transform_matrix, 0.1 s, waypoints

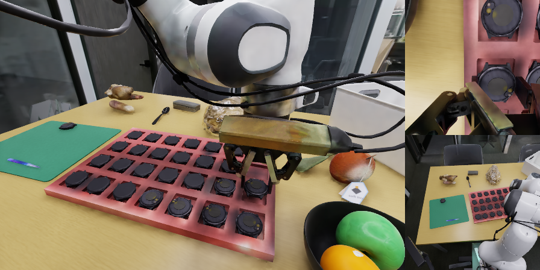R 488 -292 42, 1 -1 -100, -16 99 -1, 46. Camera 156 -345 330, 78 41 -47, 46 -89 -2
matrix: -0.987 -0.162 0.008 0.488 -0.162 0.987 -0.005 -0.292 -0.007 -0.007 -1.000 0.042; gripper: 0.046

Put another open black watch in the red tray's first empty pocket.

matrix: -0.987 -0.163 -0.003 0.486 -0.163 0.987 0.000 -0.292 0.003 0.000 -1.000 0.041; gripper: 0.006
